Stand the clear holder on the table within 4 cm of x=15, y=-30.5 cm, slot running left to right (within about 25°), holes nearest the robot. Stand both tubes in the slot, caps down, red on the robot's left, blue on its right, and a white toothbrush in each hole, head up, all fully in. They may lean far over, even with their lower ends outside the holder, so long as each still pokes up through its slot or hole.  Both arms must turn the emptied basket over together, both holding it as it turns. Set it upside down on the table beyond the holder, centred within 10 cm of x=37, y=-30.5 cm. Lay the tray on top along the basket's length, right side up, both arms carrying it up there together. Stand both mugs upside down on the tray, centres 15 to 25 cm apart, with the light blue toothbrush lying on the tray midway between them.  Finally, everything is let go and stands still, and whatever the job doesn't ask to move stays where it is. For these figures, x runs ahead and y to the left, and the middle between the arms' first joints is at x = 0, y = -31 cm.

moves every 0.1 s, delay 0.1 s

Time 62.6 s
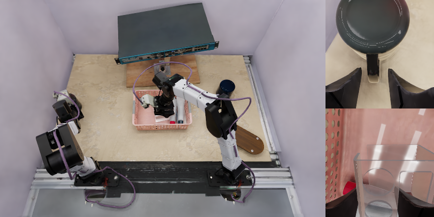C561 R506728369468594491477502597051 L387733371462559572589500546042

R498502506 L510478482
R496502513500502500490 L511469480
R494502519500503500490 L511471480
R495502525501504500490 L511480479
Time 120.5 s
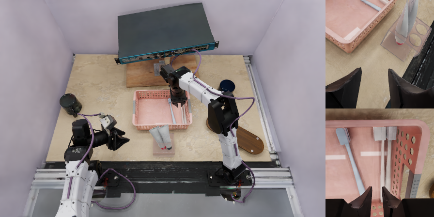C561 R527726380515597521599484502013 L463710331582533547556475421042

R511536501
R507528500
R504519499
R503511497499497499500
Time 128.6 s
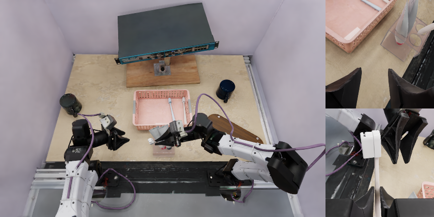C561 R495695318402510482481487597007 L463710331582533547556475421042

R498482487506492507494
R497481488505492507494
R497481488505492507494
R497482488505493507494
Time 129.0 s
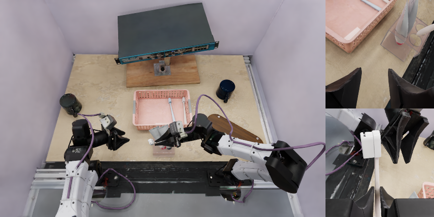C561 R495695317402509482480486597007 L463710331582533547556475421042

R498484490504494506494
R499487493503496504494
R500490497502498503494
R500492499
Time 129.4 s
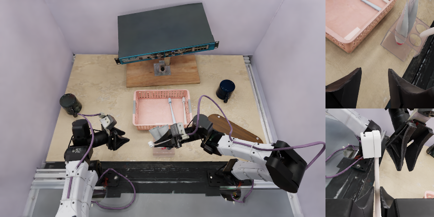C561 R495693314403506476476483595007 L463710331582533547556475421042

R499493501
R499496502
R499497502
R499497502
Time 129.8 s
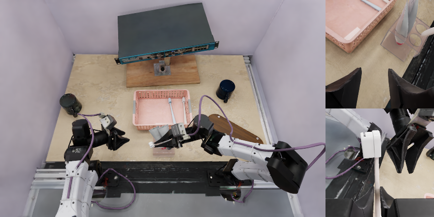C561 R495692314403505475475482595007 L463710331582533547556475421042

R499497502
R499497502
R499498502
hold
hold
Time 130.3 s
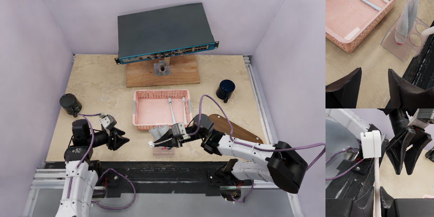C561 R495691314403504476475481595007 L463710331582533547556475421042

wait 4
R499507500501500499494
R499513499502501498494
R499523499
R499532499
R501544502500501497494
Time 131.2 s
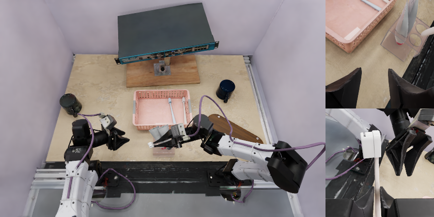C561 R494691314403504475475479594007 L463710331582533547556475421042

R504551502499501497494
R506549503
R508545505
R508537505502501502494
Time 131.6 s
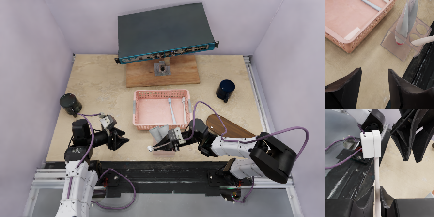C561 R494705314403509475474482595007 L463710331582533547556475421042

R509530506503500503494
R509523502503499504494
R509520501503499504494
R509514498502498503494
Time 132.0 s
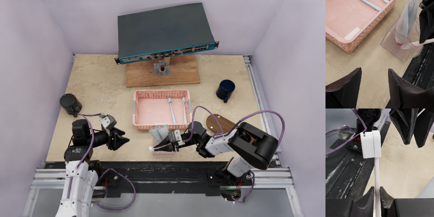C561 R494715317403508477476481595007 L463710331582533547556475421042

R509508496
R510509495
R510509495
R510511495
